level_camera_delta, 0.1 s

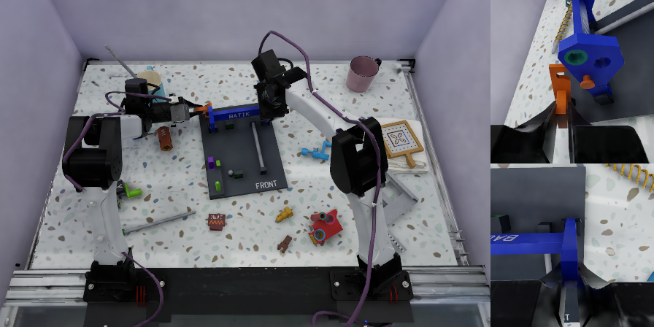R 68 865 631, -9 88 47, 99 1 16, 12. L -136 871 661, 94 19 28, 14 54 -83, 12. Camera 949, 0 88 48, 100 0 0

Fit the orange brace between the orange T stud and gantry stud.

R500501502501501500488 L497497501510495507488
